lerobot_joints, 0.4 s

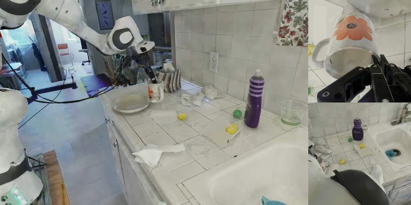R joints 55 24 -42 -108 2 143 38, 676 160 140, 33 -16 -93, 37 93 -3, 8. Camera 165 -685 460, 46 79 -41, 84 -54 -8
{"j1.pos": 55.3, "j2.pos": 24.3, "j3.pos": -42.4, "j4.pos": -108.0, "j5.pos": 2.5, "j6.pos": 142.7, "j7.pos": 38.3, "grip.pos": 9}

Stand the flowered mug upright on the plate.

{"j1.pos": 70.5, "j2.pos": 13.2, "j3.pos": -46.1, "j4.pos": -120.1, "j5.pos": -14.4, "j6.pos": 144.9, "j7.pos": 60.2, "grip.pos": 0}
